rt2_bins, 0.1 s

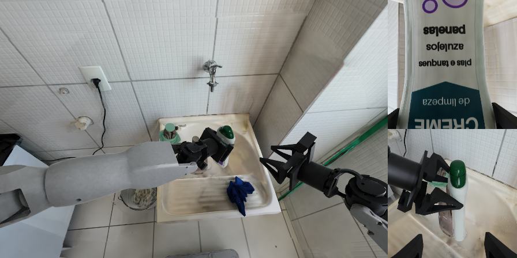R 381 -184 340, 73 55 -41, 60 -80 -1, 53. L 511 -94 228, 53 -68 -50, 79 61 1, 73. Base. Head -5 55. Camera 166 55 783, 59 -6 -81, -9 -100 1

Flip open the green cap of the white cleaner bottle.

0 128 133 134 129 126 132 99 121 133 130 126 129 121 165 128 128 128 128 128
